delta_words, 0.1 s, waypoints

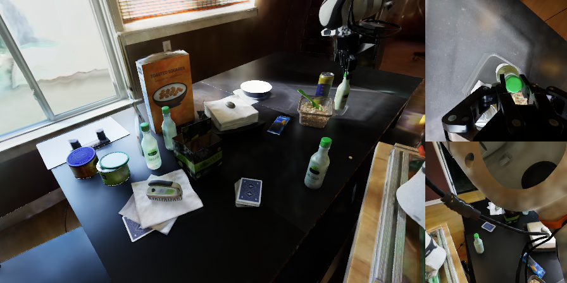R 546 351 912, 28 96 -6, -14 -3 -99, 24. Camera 517, -2 59 80, 100 4 0

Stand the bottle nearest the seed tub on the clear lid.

R left 4 down 5 away 14 tipaway 2 tipleft 1 close 24
